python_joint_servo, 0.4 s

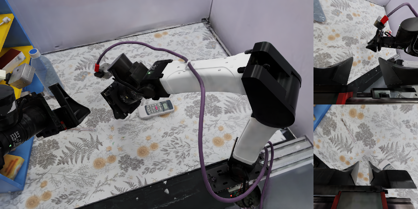R joints 45 94 63 -19 -4 10, 276 1 102, 41 50 -76, 64 -76 -15, 31. L joints -37 48 48 -29 1 -34, 217 116 231, 70 -53 -48, -29 -82 49, 84. Camera -137 3 702, 55 -17 -82, -31 -95 0
right.servo_j([0.789, 1.635, 1.102, -0.324, -0.064, 0.179])
right.gripper.move(0.031)
left.servo_j([-0.642, 0.839, 0.840, -0.505, 0.019, -0.586])
left.gripper.move(0.084)

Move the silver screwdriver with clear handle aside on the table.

right.servo_j([0.851, 1.859, 1.357, -0.411, -0.106, -0.009])
right.gripper.move(0.030)
left.servo_j([-0.641, 0.839, 0.840, -0.505, 0.020, -0.586])
